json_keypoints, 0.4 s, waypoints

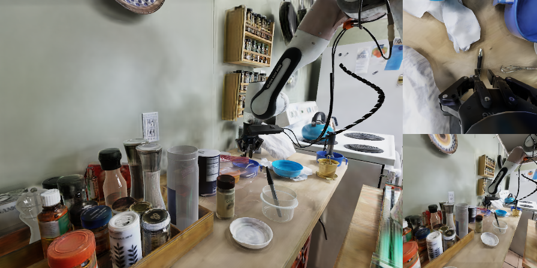R 574 -80 31, 13 -8 -99, 51 86 0, 28. Camera 106 730 330, 68 -71 -21, -72 -69 0
{"arm": {"points": [558.1, -70.5, 150.1, 561.8, -100.1, 31.4, 586.1, -59.1, 31.6]}}

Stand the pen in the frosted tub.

{"arm": {"points": [529.5, -58.6, 156.6, 555.9, -103.1, 45.6, 580.6, -61.5, 45.4]}}
